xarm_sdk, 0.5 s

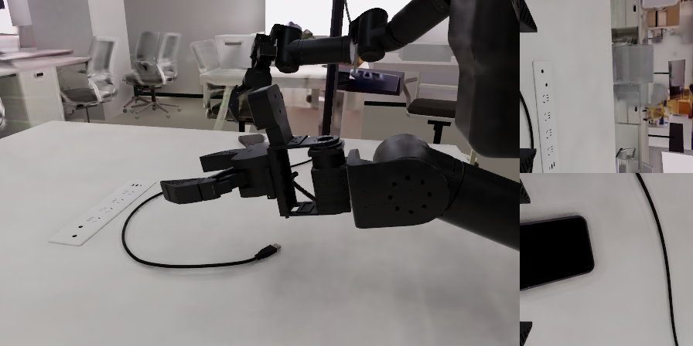R 489 -353 51, -8 45 -89, 93 36 10, 108. L 488 231 129, 96 -16 -24, -16 -99 0, 108. Camera 242 768 362, 19 -91 -37, -98 -21 0
right.set_servo_cartesian([489.0, -352.6, 51.0, 173.8, -26.7, 114.3])
right.set_gripper_position(850)
left.set_servo_cartesian([488.4, 230.7, 128.6, 180.0, -76.4, -9.3])
left.set_gripper_position(850)

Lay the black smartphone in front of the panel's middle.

right.set_servo_cartesian([489.3, -355.9, 41.3, 179.3, -22.5, 122.2])
